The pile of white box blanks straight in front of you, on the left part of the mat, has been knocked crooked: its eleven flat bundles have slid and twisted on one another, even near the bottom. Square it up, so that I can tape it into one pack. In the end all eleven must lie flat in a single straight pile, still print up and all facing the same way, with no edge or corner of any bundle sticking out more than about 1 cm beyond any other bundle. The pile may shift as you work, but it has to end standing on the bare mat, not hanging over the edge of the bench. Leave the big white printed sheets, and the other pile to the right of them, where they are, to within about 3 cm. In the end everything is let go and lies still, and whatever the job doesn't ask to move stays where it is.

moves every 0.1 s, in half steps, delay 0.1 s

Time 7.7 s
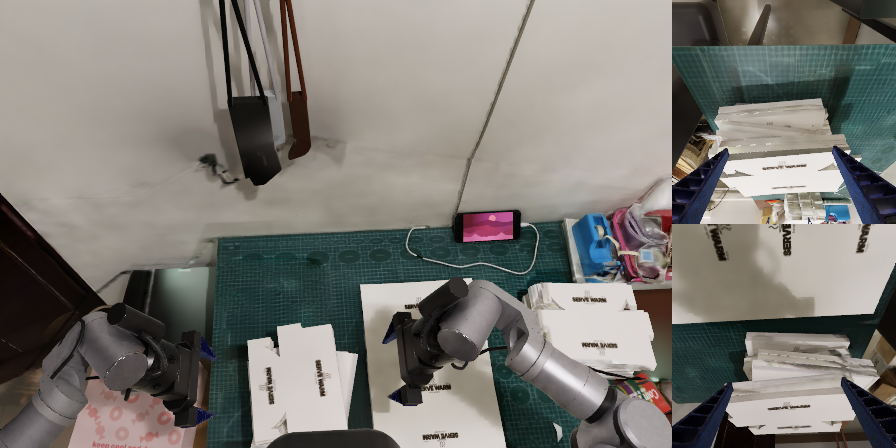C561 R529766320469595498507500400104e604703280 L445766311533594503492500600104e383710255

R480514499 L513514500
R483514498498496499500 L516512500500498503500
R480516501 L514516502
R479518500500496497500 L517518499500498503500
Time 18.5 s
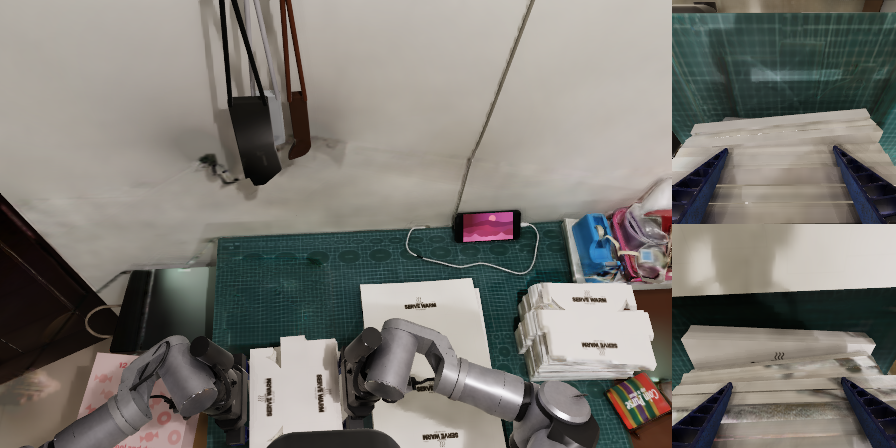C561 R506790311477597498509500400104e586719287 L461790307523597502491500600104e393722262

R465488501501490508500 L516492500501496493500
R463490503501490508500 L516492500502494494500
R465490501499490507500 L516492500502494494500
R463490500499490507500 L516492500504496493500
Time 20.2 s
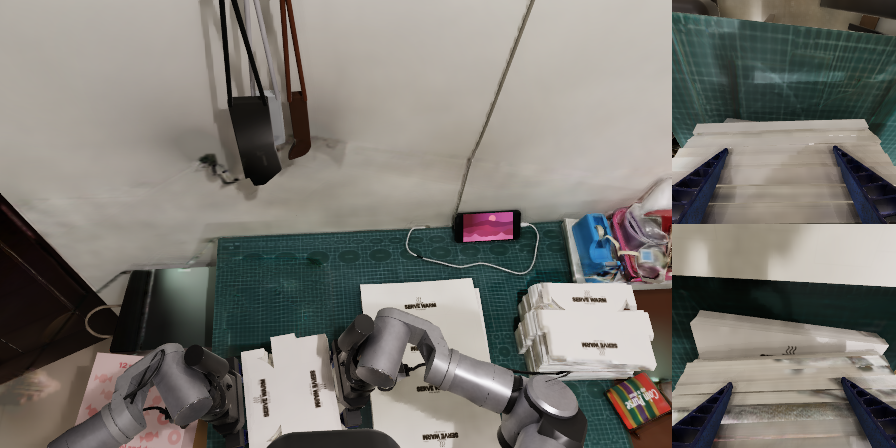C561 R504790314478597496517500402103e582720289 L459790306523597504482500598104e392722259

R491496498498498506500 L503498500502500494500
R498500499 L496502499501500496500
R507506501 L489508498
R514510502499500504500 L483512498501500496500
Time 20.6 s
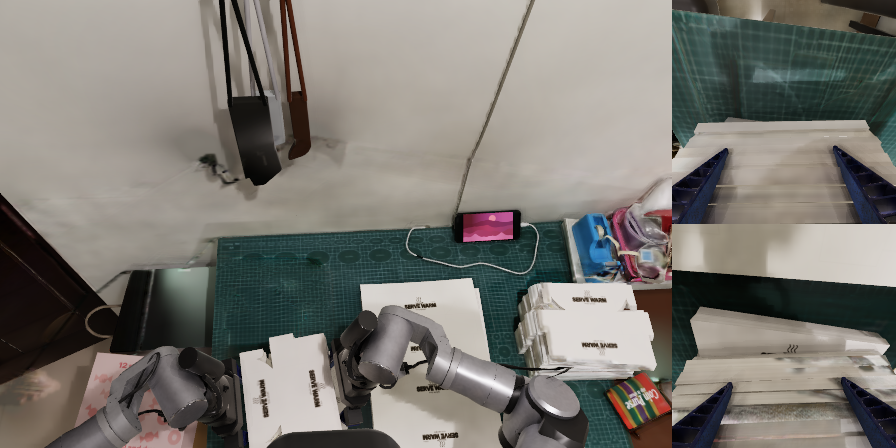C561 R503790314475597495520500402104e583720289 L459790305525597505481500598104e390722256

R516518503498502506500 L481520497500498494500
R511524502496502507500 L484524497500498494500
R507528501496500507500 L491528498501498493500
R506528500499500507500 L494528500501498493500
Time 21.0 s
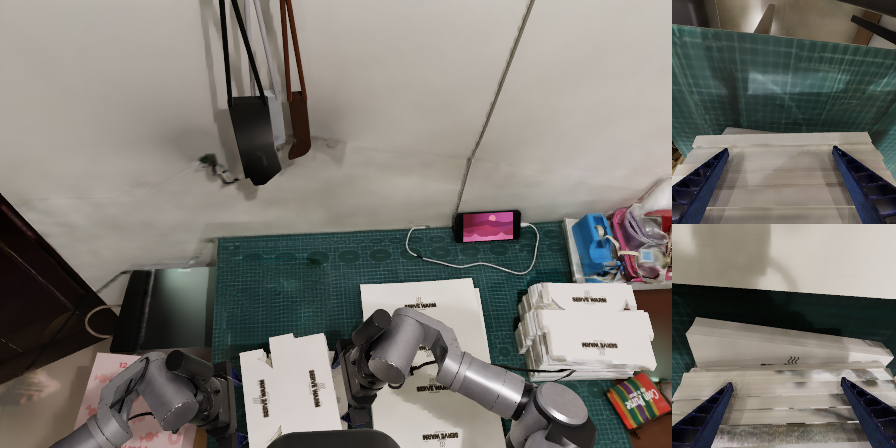C561 R505794315470595494520500402104e585721286 L456794305530595506481500598104e389722253

R498526499499502507500 L498528499501498493500
R494526498498502506500 L506526500501498493500
R487516497 L511518502
R481506494 L517508504
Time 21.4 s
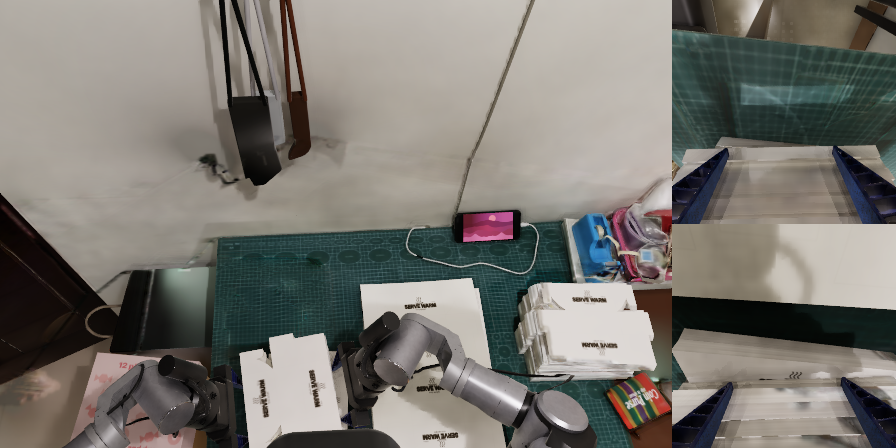C561 R504799315466594494519500402104e586724284 L457799305534594507481500598104e389724250

R478498495 L519498506
R479492497502498501500 L517494504500502500500
R473488495 L522490505
R466484494500496506500 L526488507503502497500
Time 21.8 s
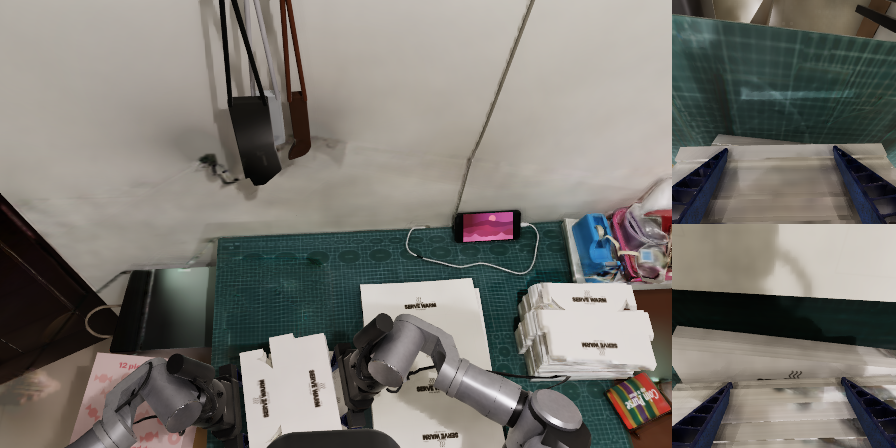C561 R503799314467594494519500402104e584724284 L459799306533594507481500598104e390726251

R466484494499496507500 L526488507504502495500e510512501
R474484493501502508500 L532488512504506493500e513512509
R480484493501506508500 L535486517504510493500
R481484492501506508500 L538486517504510493500
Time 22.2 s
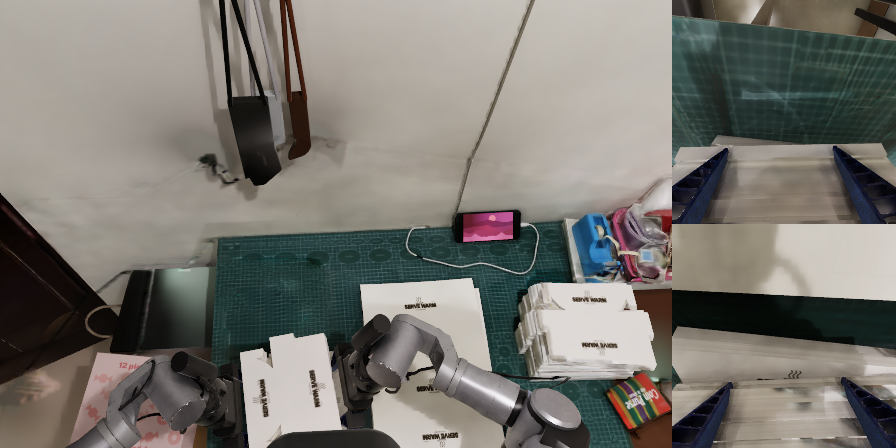C561 R503799314469595494518500402103e584724285 L459799306531595506482500598103e392727252

R481482494501506508500 L541486517502510491500
R483484496501506508500 L541486517503510490500
R484484497502506510500 L542486515503510490500
R481484497502504510500 L541484514503508490500
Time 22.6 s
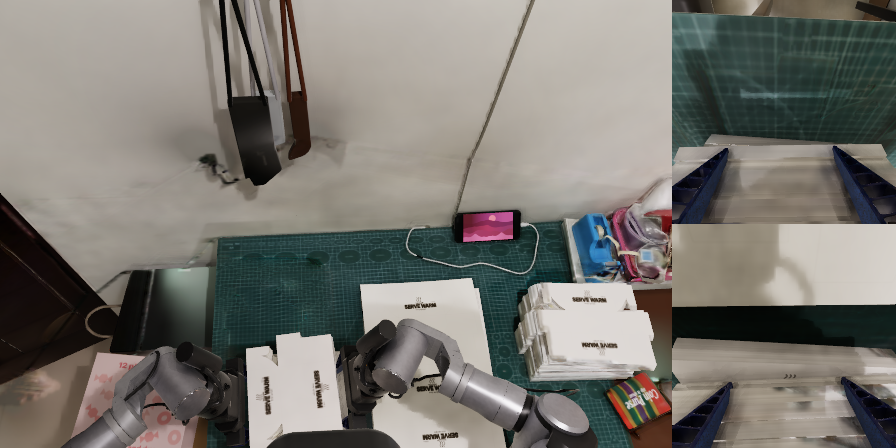C561 R505799313468595495512499401103e587724283 L461799308531595504488500599103e394727256

R481484497502504507500 L539484513502508491500
R481484497502504507500 L541484511504508493500
R481484497501504508500 L542484512504508493500
R483484498501504508500 L542484512503508490500
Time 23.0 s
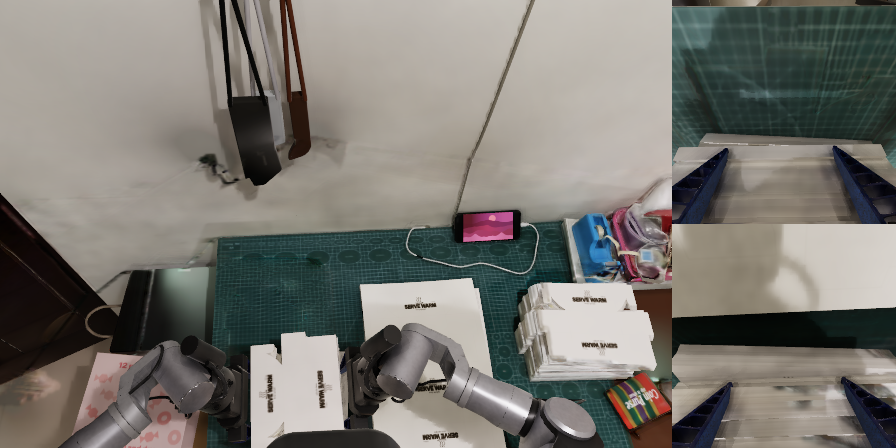C561 R507799313467595498507500400103e589724281 L462799310531595502493500600103e395727258

R483484498502504507500 L542484512503508490500
R482484500502504507500 L543484511503508490500
R482484500502504507500 L543484511503508490500
R482486500502504507500 L543484511503508490500
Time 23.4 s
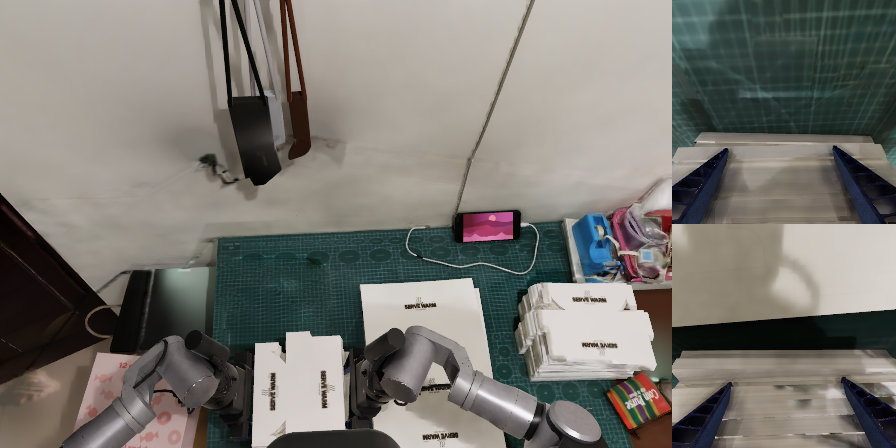C561 R508798312467595499504500400104e590724280 L463799311531595501496500600103e397727260

R482486500501504508500 L543484511501508490500
R482486500501504508500 L543486508501508490500
R482486500502502507500 L543486508503508490500
R479486500503500508500e498510493 L540486505503504490500
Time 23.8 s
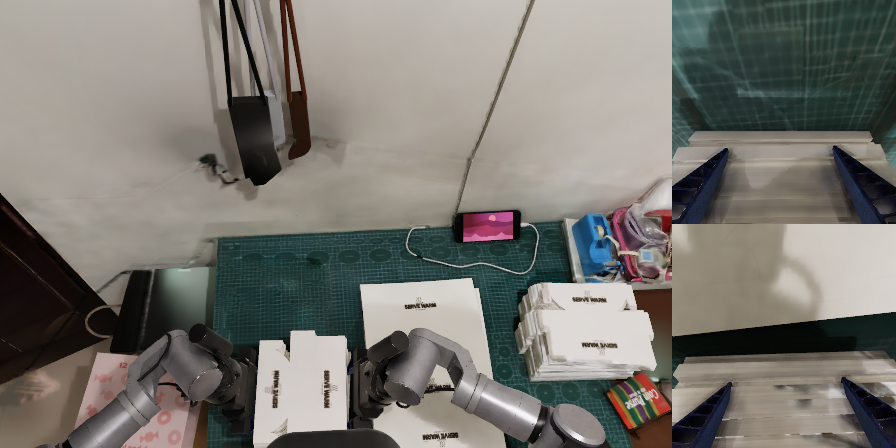C561 R510798312468595500500500400104e592724279 L465799313531595500500500600103e398727263

R476486500503500508500e497510495 L538486501502504491500
R476486500502498507500 L538486501502504491500
R476486500502498507500 L538486501501502490500
R476486500501498508500 L538486501502502489500
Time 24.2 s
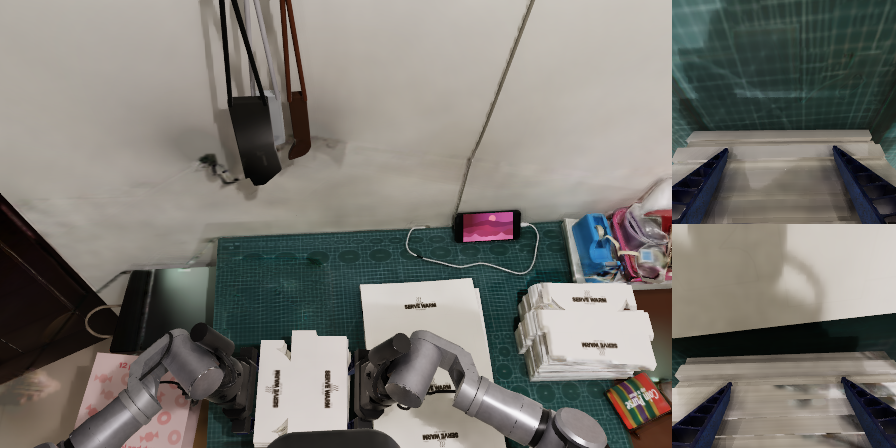C561 R510798312467594501499500400104e592725277 L465799313531595500501500600103e399727263

R476486500501498508500 L537486500502502489500
R476486500502498507500 L537486500502502489500
R476486500502498507500 L537486500502502489500
R475486502502498507500 L537486500501502490500
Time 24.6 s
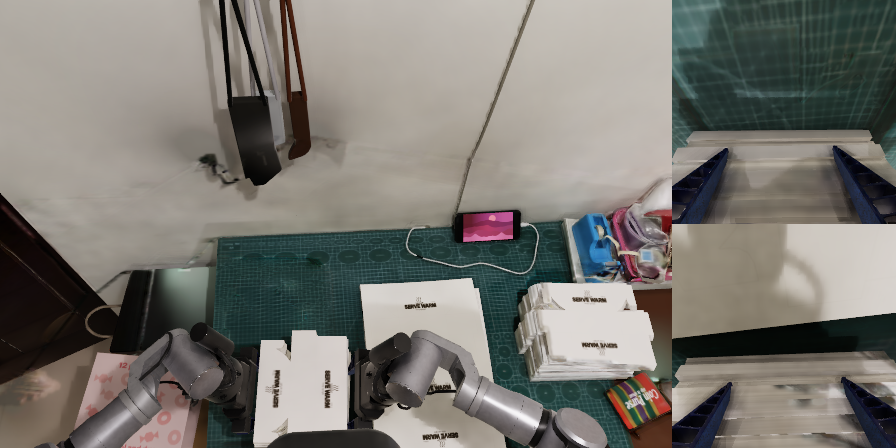C561 R510798312467594500499500400104e592725277 L465799313531595500501500600103e399727263

R479486503502500507500 L541484504502504491500
R483486504502502507500 L546484508502506491500
R483486504502502507500 L546484508502506489500
R480486504502500507500 L543484505502504489500
R479488503500498506500 L533486502501502490500
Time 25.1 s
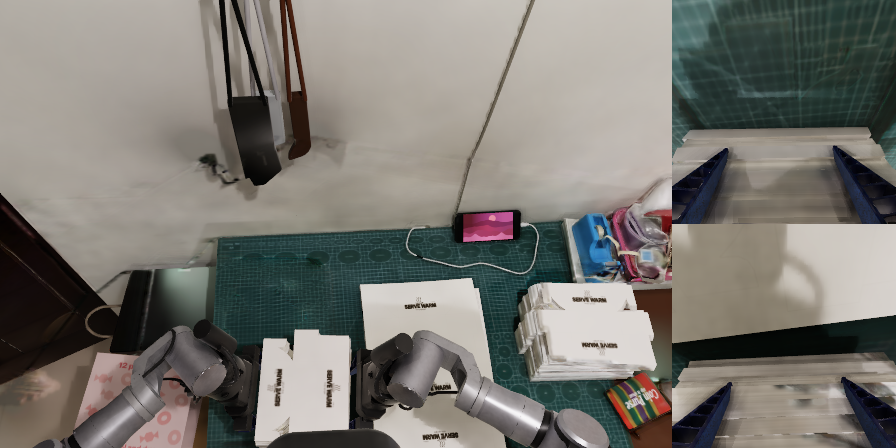C561 R511798312467594501497500400104e593725277 L466799314531595499502500600103e400727265

R482490503500498506500 L527488499501502490500
R483492501 L521490500501502490500
R483494501 L517492499501502493500
R483494501 L517492499501502493500
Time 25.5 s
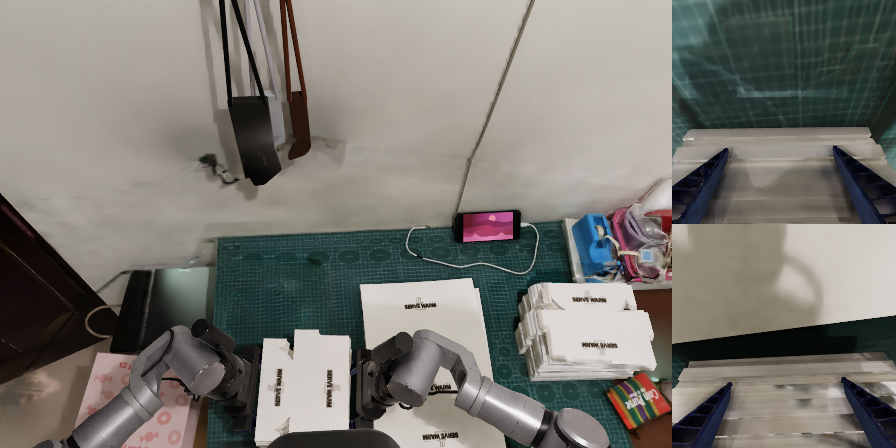C561 R511798312467594500498500400103e593725277 L466799314532595499503501600103e400727264

R487494500 L514494499501500493500
R492496501 L510494498
R494496500 L507496498
R497498500 L503498500
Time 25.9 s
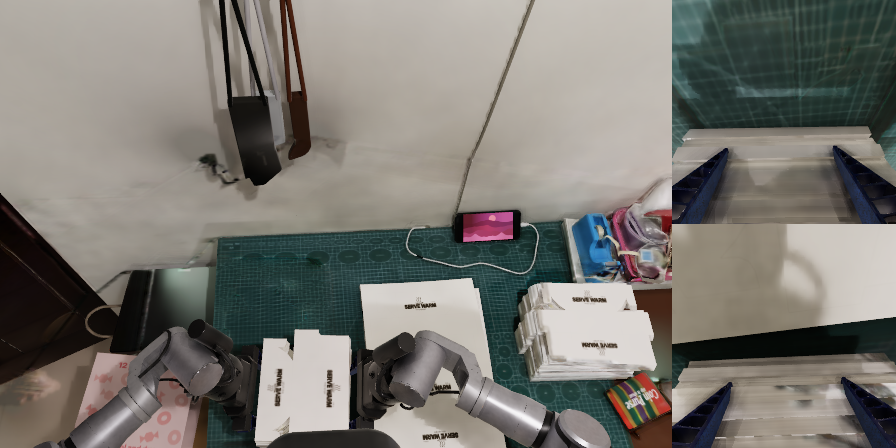C561 R511799312466594501498500400103e593725277 L466799314534594499502500600103e399727264

R500498500 L500498500
R503498500499502502500 L498500499
R506498500 L496500499
R508500499 L493500499
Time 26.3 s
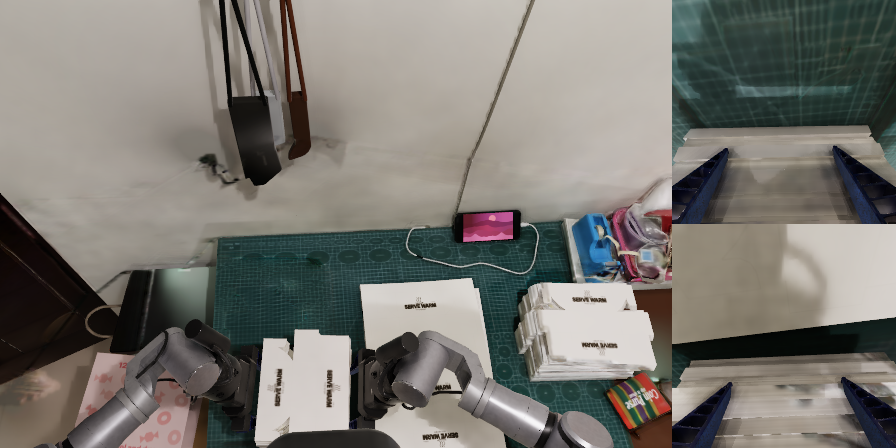C561 R511798313465594501498500400103e594724276 L466799314535594499503500600103e399727263

R510500498501498498500 L489498501500498503500
R510500498 L489498501
R510500498 L490500499
R510500498 L490500499
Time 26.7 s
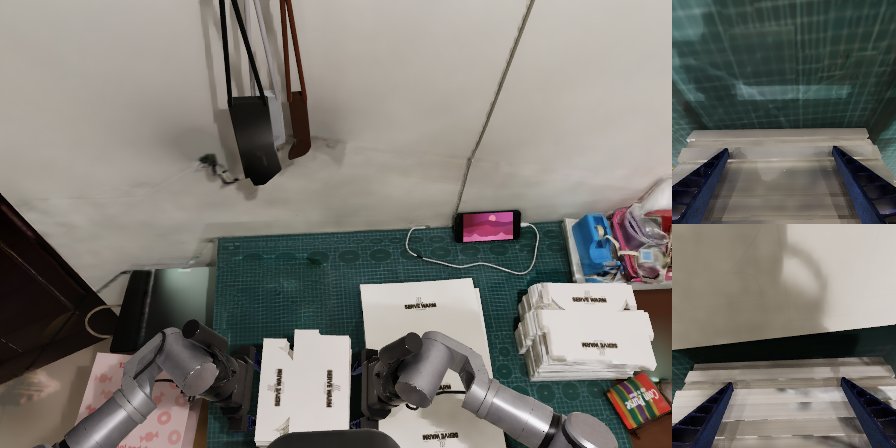C561 R513798313465594501498500400103e595724276 L464799313534594499502500600103e398727263

R504498498 L491500498
L496500499
hold
hold
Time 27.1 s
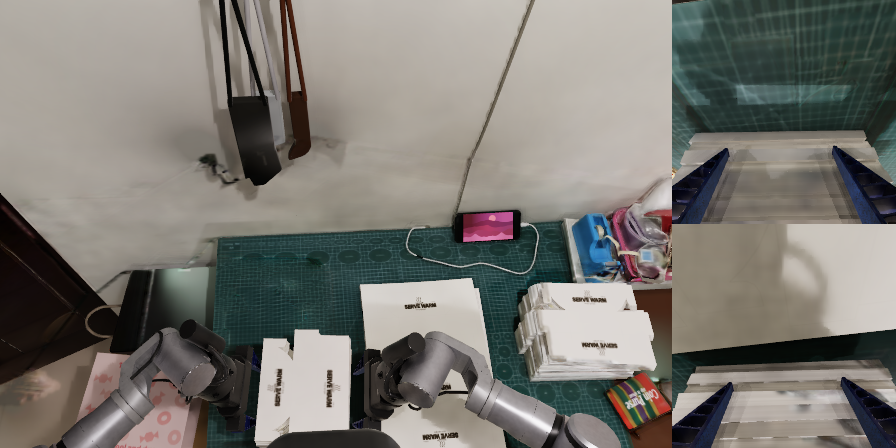C561 R514798312465594501498500400103e597722275 L463798314534594499502500600103e396726262

hold
R514464499 L484464497
R530430496498498499500 L470428495
R537414503 L461414503
R534412503 L463414503
R536412504 L462414504503498503500
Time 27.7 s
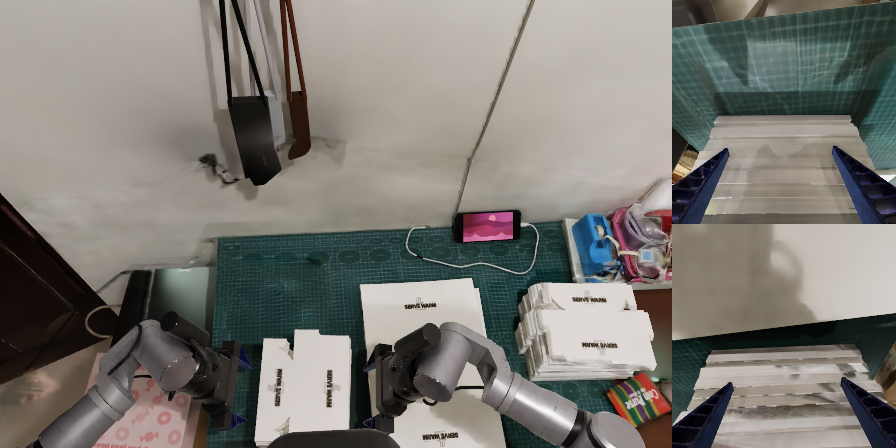C561 R520785311466594499499499400103e602715275 L457785312534594499502501600103e391719261

R537414503503500497500 L462412504
R537414503 L462412504
R536414502 L461414506500500503500e485460503
R522448505e512478495 L478448505e493480505
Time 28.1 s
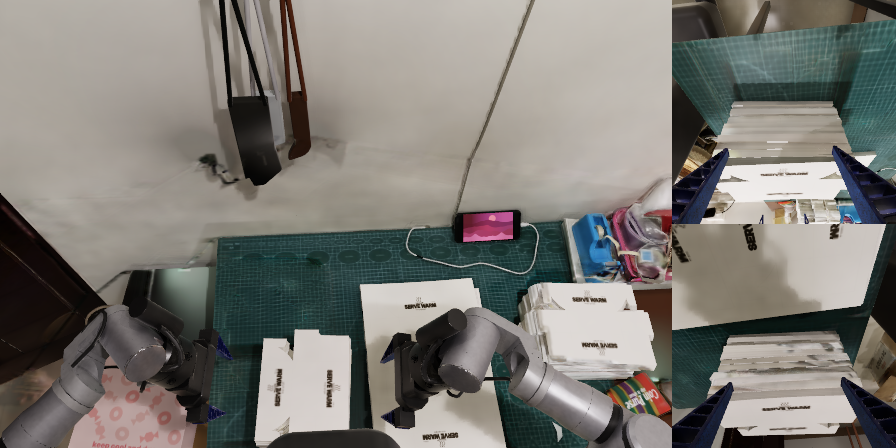C561 R528767311467594500498499400103e608705274 L449767312533594499501501600103e386710261

R506484505e500502500 L495482506
hold
hold
hold
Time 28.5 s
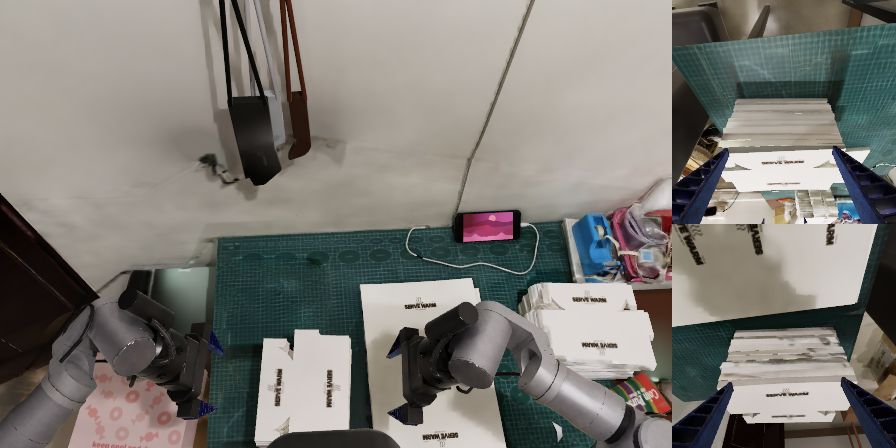C561 R529763312467594500499500400103e609702273 L447763313532595499501500600103e385708261

hold
hold
hold
hold
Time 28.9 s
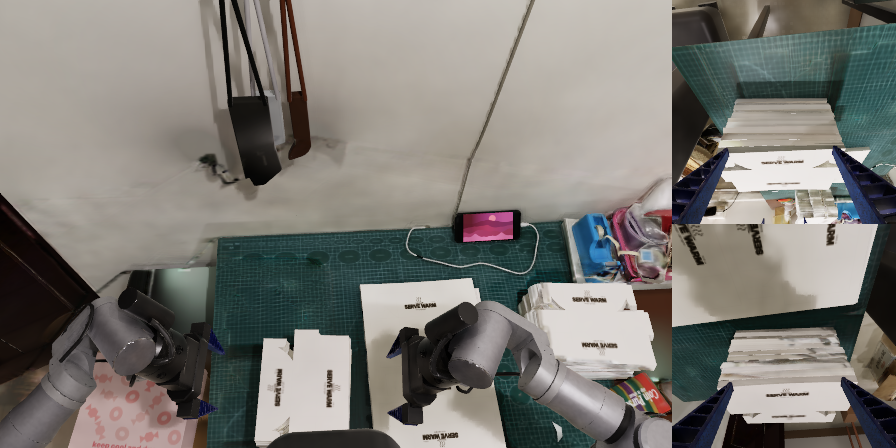C561 R530763312467594501499500400103e609702273 L447763313532595500501500600103e385708261

hold
hold
hold
hold
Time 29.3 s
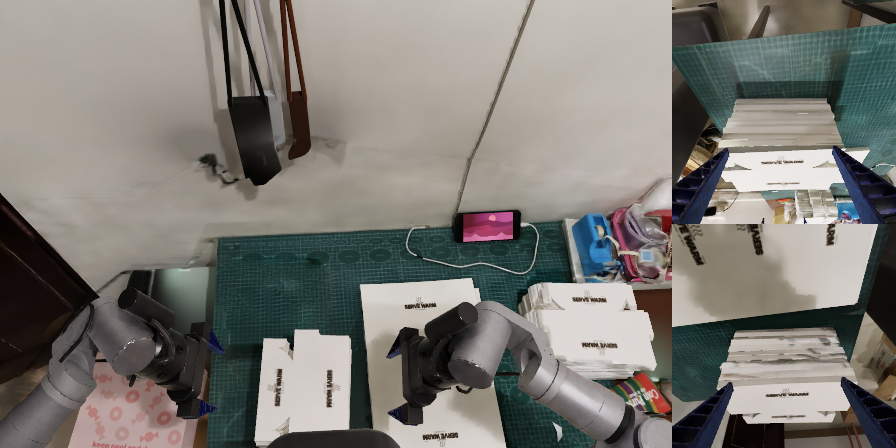C561 R530763312467594501499500400103e609702273 L447763313532595500501500600103e385708261

hold
hold
hold
hold
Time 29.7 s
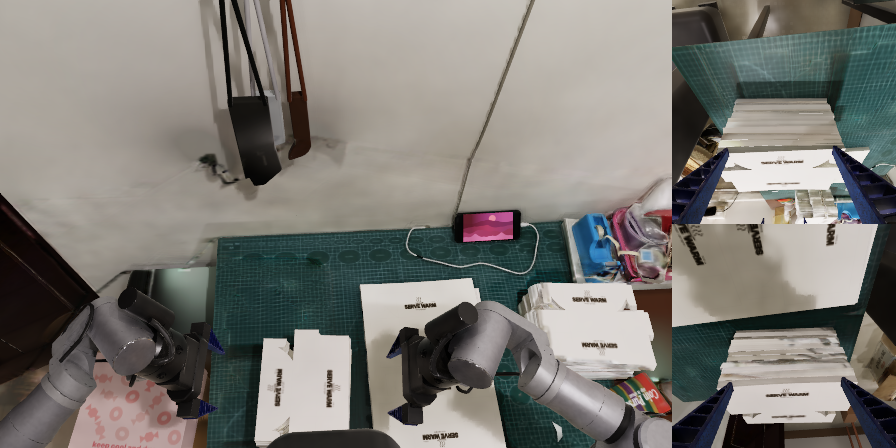C561 R530763312467594501499500400103e609702273 L447763313532595500501500600103e385708261

done
